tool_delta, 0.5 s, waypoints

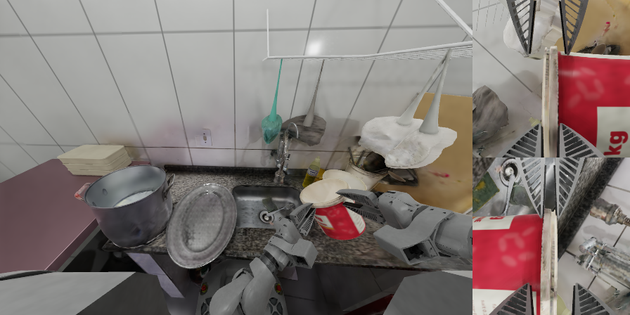R 365 361 298, -12 56 82, -52 -74 43, 40. L 280 436 318, 74 -13 66, 51 74 -44, 14. Base. Camera 774, 0 54 84, 100 1 0

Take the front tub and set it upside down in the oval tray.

R501497456501500500502 L483485457506499481486 B500500500
